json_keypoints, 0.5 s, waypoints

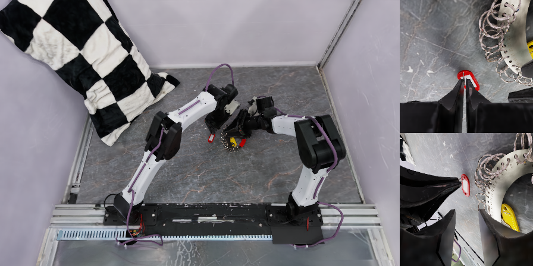R 338 -77 47, 27 76 -59, -22 -55 -81, 30. L 353 -15 28, 9 -9 -99, -68 -73 1, 2. Camera -167 14 956, 48 3 -88, 1 -100 -3
{"right": {"points": [305.5, -167.8, 118.0, 343.3, -62.8, 67.2, 332.5, -90.4, 26.8]}, "left": {"points": [342.3, -3.8, 146.6, 345.9, -23.0, 27.7, 360.6, -7.2, 27.6]}}

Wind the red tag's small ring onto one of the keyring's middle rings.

{"right": {"points": [305.7, -167.9, 118.1, 343.7, -62.8, 67.7, 332.9, -90.6, 27.0]}, "left": {"points": [343.1, -4.5, 149.6, 348.3, -24.1, 30.9, 362.0, -9.4, 30.7]}}
